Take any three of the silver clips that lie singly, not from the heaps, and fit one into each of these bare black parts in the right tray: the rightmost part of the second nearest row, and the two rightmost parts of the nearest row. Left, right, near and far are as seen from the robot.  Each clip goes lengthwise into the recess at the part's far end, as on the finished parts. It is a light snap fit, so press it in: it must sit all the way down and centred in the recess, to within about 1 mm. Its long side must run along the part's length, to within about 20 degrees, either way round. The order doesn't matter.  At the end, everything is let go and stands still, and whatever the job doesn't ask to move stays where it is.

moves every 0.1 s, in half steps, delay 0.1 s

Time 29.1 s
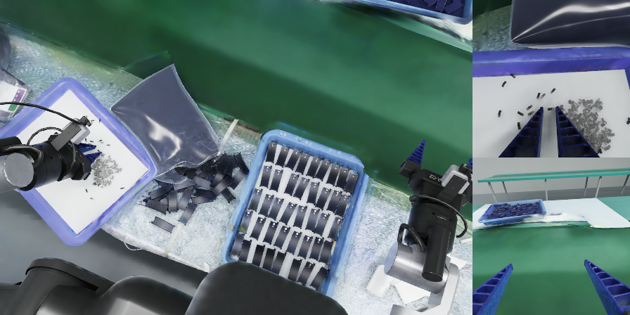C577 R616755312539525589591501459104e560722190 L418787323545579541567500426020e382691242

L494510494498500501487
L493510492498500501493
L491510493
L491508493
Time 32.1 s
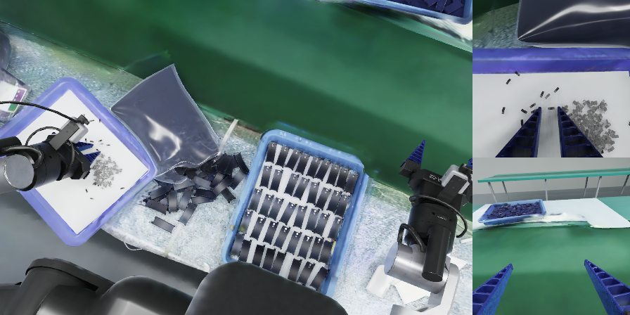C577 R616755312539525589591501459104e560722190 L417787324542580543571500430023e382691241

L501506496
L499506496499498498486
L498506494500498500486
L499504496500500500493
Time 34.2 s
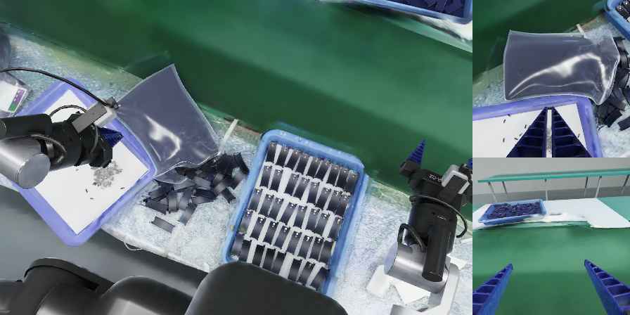C577 R616755312539525589591501459104e560722190 L442757323549579536556502417008e376675248

L632474471504532499500
L631478469504532499500
L630484459504532499500
L630488455504532499500
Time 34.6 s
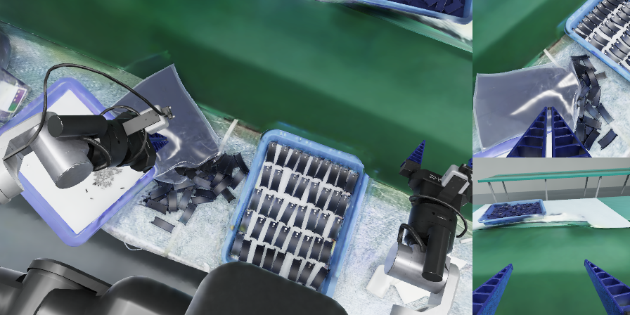C577 R616755312539525589591501459104e560722190 L468752318555579526537505407008e382682259

L628496447502532499500
L627498445504532499500
L622504438504532499500
L618508433502530499500
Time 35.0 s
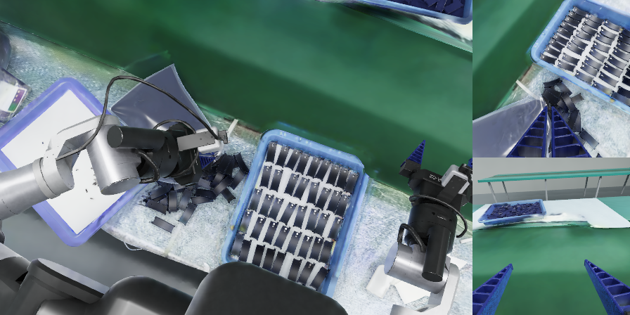C577 R616755312539525589591501459104e560722190 L493752307560579515516507402008e394693269

L613516431502530499500
L610522428502530499500
L604530424503530501500
L601532421503528501500
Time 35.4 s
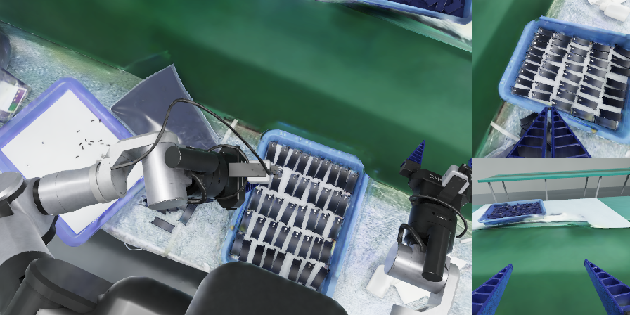C577 R616755312539525589591501459104e560722190 L516756293562578504495509401008e411704274

L597540420503526501500
L594546419501526502500
L588554421501524502500
L586560426502522499500
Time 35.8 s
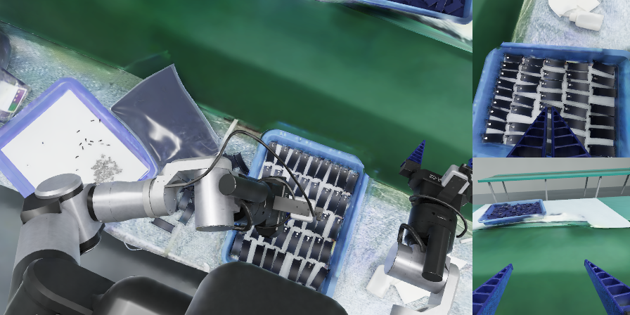C577 R616755312539525589591501459104e560722190 L533763279561579495479510403008e428712274

L567564439501518502500
L552562456501512502500
L533548475501506502500
L520536484
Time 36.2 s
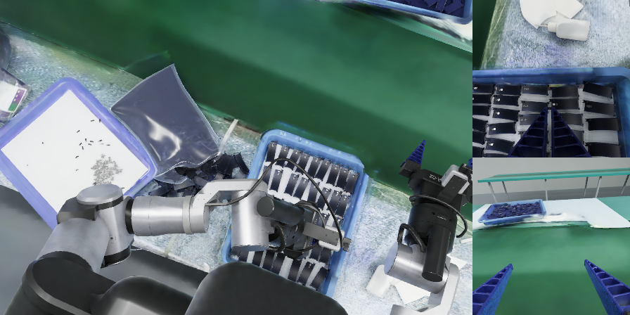C577 R616755312539525589591501459104e560722190 L549776266560579488467512406008e443716270

L511518496
L503506497
hold
hold
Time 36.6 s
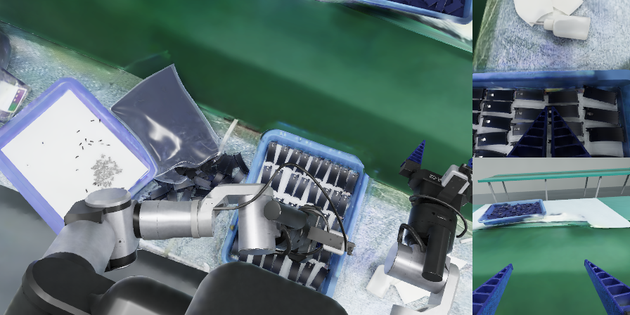C577 R616755312539525589591501459104e560722190 L550779265560579488466511407008e446717269

hold
L511502494
L518508491
L520514491
L514518493
L509518497e508494510
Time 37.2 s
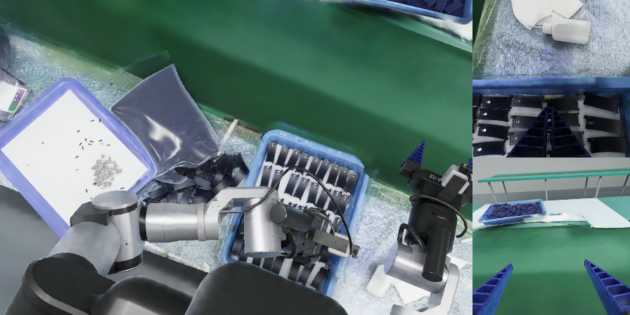C577 R616755312539525589591501459104e560722190 L554781263560579488466511407008e448717268

L502520499e504492516
L497520503
L496520501
L498514501
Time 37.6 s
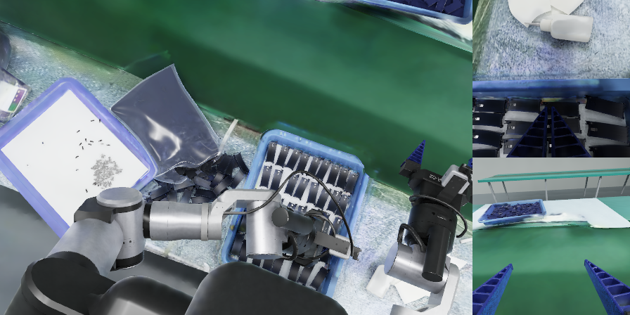C577 R616755312539525589591501459104e560722190 L554785263560579488466512407008e449716269

L499512498
L499510498e500494513
L497510497e499492515
L495506504
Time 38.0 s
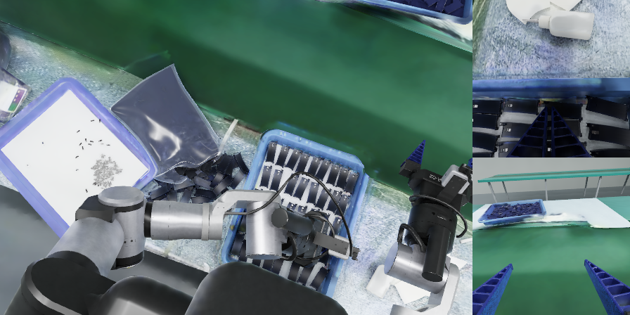C577 R616755312539525589591501459104e560722190 L555787263560579488466511407008e450716269

L496504501
L496504501
L496504501
L496504501
L496504501
L496502501
L496502501
L496502501
L496502501
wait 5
L500496500
L502490499
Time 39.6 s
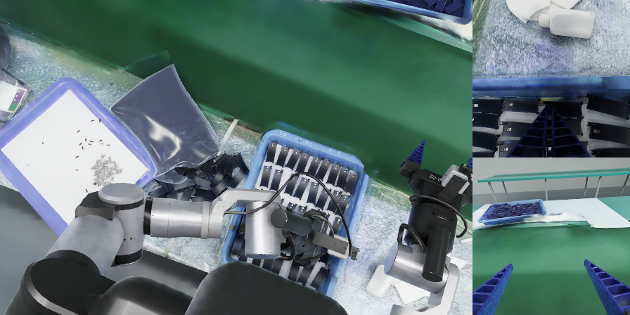C577 R616755312539525589591501459104e560722190 L554787263560579488466511407008e450715271

L504490499500500500513
L506490498499500498513
L504472501499498496508
L503454503499496496500e490490519
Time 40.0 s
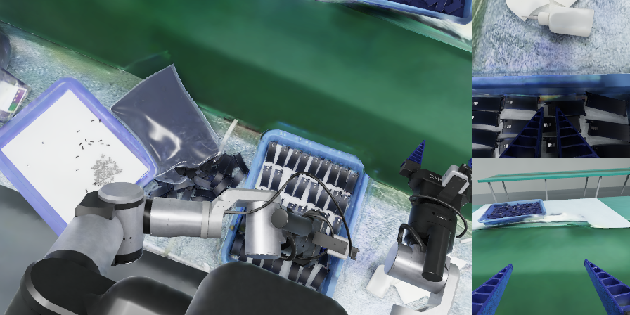C577 R616755312539525589591501459104e560722190 L553786263559580488466511407019e449715271

L484422521501480496500e464492517
L464400536501468496500
L437400550499456492500
L420412565499448492500
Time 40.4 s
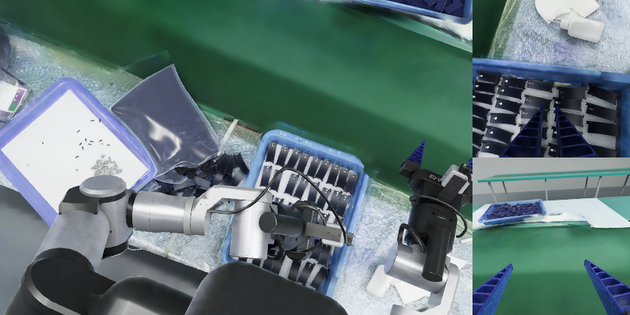C577 R616755312539525589591501459104e560722190 L546772270560580499484511402019e441714273

L405430571497444492500
L404438575497442491500
L396450576497440492500e428508448
L393456575498438494500e439508443
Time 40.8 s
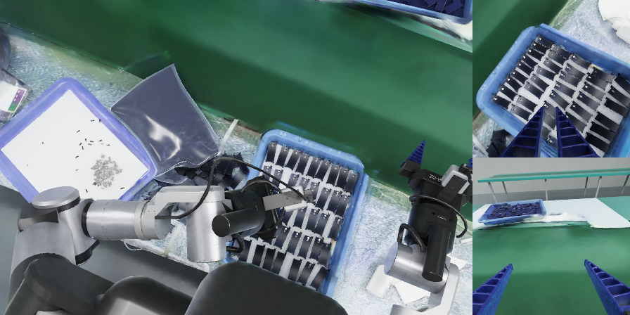C577 R616755312539525589591501459104e560722190 L525760286558578524527510404019e423714268

L390464572498438494500
L388468573498438494500
L383476570498438494500
L380478569500438494500
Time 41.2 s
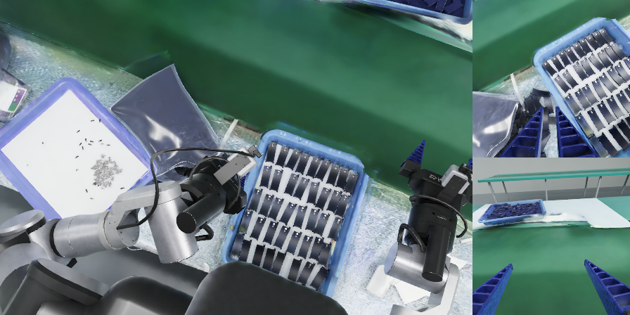C577 R616755312539525589591501459104e560722190 L501754302543578546567507426019e412714258

L376484564500438494500
L376488562498438494500e482502451
L373496559499438496500e490506455
L372502557499436496500
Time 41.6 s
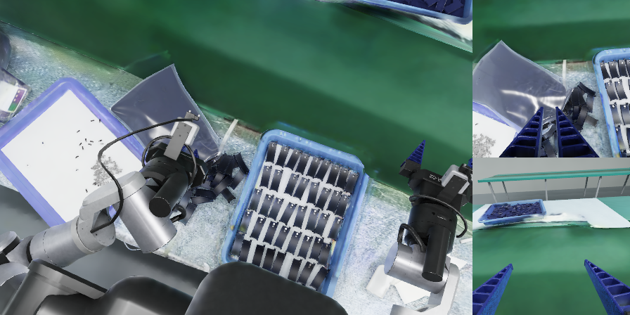C577 R616755312539525589591501459104e560722190 L475752315520577560593505463019e406714249

L368512552499438496500
L367518550501438496500
L366530542499440496500
L369538539499440496500
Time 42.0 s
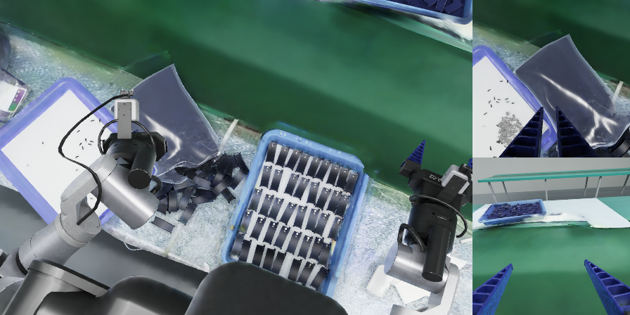C577 R616755312539525589591501459104e560722190 L451754325497578563600503502019e404714244

L371554532499444496500e516512479
L376566528499448496500
L384582521499456496500
L399588520499464496500
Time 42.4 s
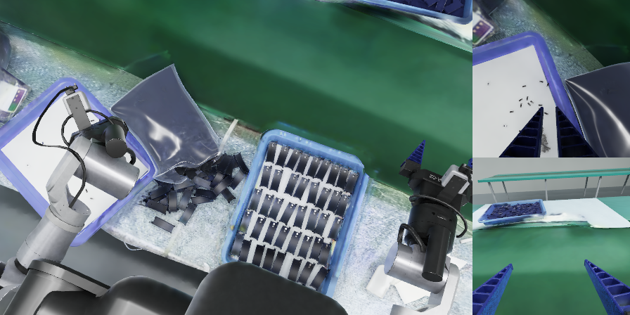C577 R616755312539525589591501459104e560722190 L421767332472579555590501544019e407716241

L424586513499474498500
L445576514499484498500
L472556510499492498500
L484536510
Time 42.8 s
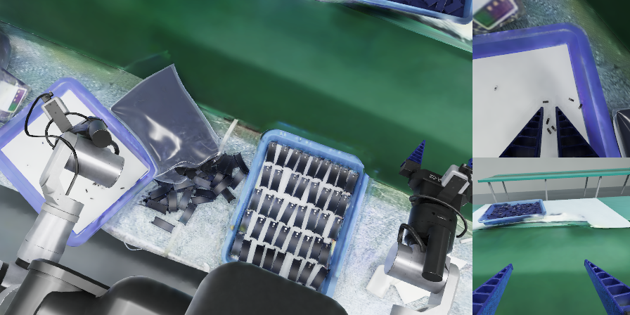C577 R616755312539525589591501459104e560722190 L406783335464580549581501558019e408717241

L499516509
L503506503
L506500504
L506500504
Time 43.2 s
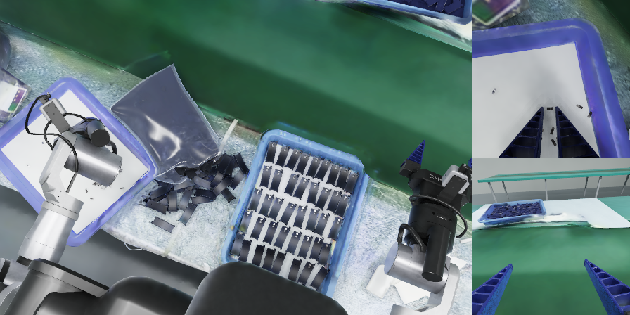C577 R616755312539525589591501459104e560722190 L404786336463580548581501559019e409717242

L508500504
L508498504
L505498502
L503498503
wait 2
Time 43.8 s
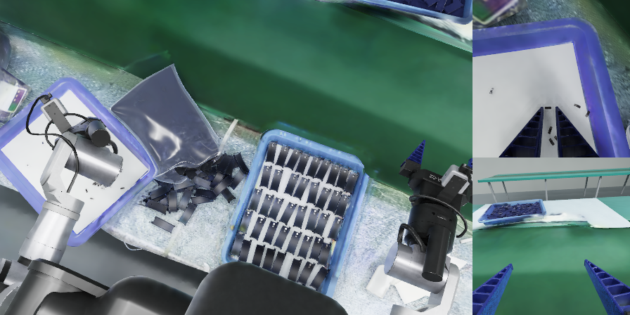C577 R616755312539525589591501459104e560722190 L405786336464580549581500559019e409717242

hold
L499504498
L497508497
L494508496
L494508494
L498508494500500500487
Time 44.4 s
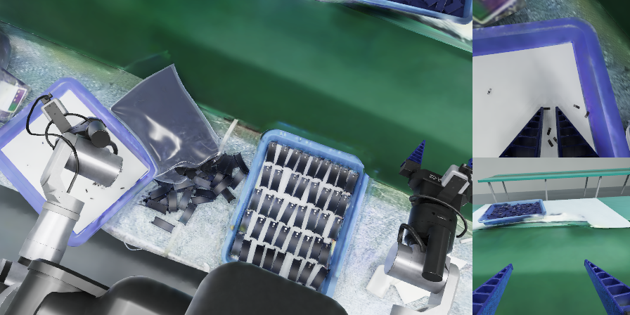C577 R616755312539525589591501459104e560722190 L405787336465579549581499559019e410717242

L500508494500500500487
L497506492498500501494
L497506492
L497506492
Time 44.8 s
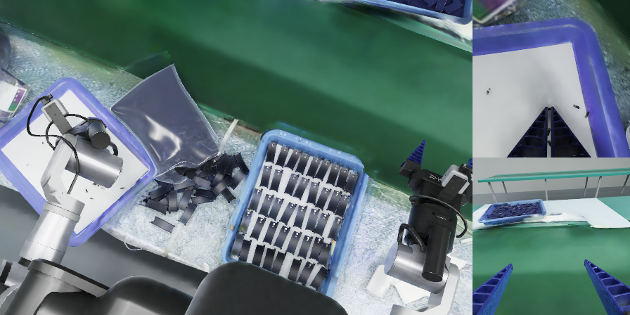C577 R616755312539525589591501459104e560722190 L405787336465579550581499559007e410717242

L497506492
L497506492
L497506492
L498504494
L498504494
L499502498500500500514
L501498502500500500514
L500494500500500500509
L501490502
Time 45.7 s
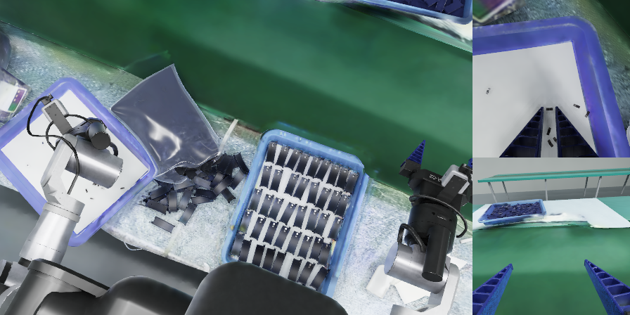C577 R616755312539525589591501459104e560722190 L405787336465579550581499559019e410717242

L499490503
L497492503
L497496503
L497496503
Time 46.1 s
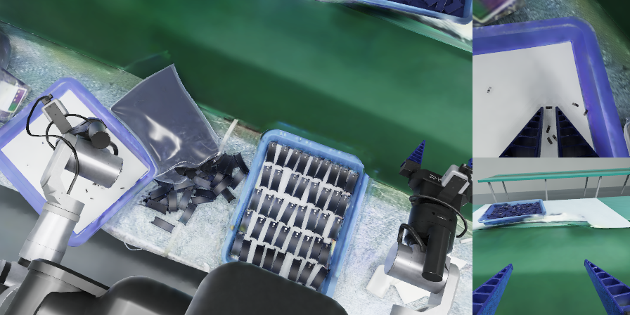C577 R616755312539525589591501459104e560722190 L405786336465579550581499559019e409717242

L497496503
L497496503
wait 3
L500504500
L501508497498498501500
L501510496
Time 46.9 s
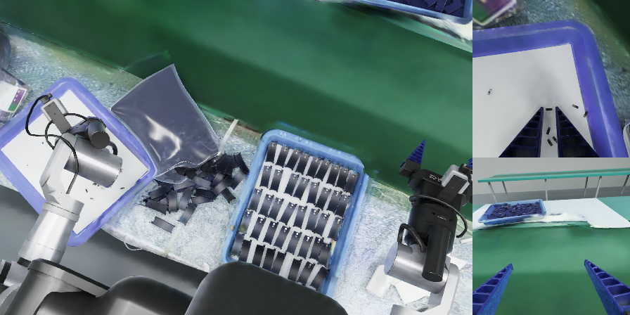C577 R616755312539525589591501459104e560722190 L405786336464579550581499559019e409717242

L506508498
L506506498500498500487
L506506498500500500487
L506506498499500498494
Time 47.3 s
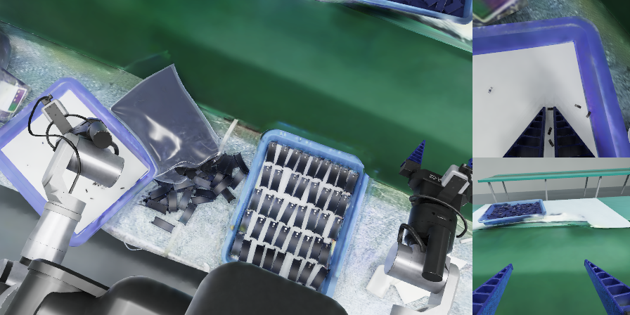C577 R616755312539525589591501459104e560722190 L405787336463579549580500560011e410717242

L504504499
L503504497
L503504497
L503504497
L503504497
L503504497
L503504497
L503504497
L502482499500502500500
L503460501500504500500
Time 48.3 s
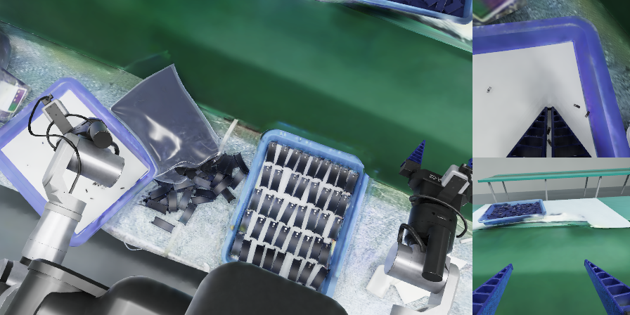C577 R616755312539525589591501459104e560722190 L406787336464580549580499560008e410717242

L512416504503514503500
L527388503505524502500
L556386497507538502500
L578396491506548504500
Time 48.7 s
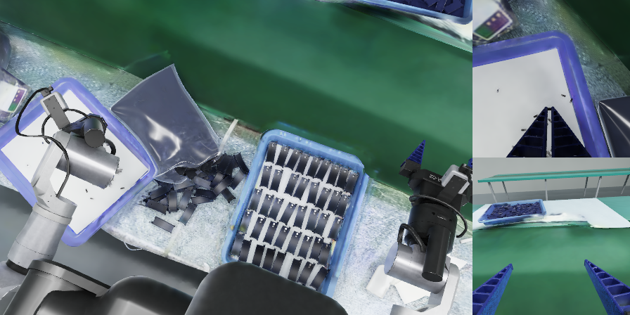C577 R616755312539525589591501459104e560722190 L411772335471580553588500548008e404714240

L596420482506556504500
L604436481505558502500
L606456474503558503500e480484492
L606462476506558504500e484488497
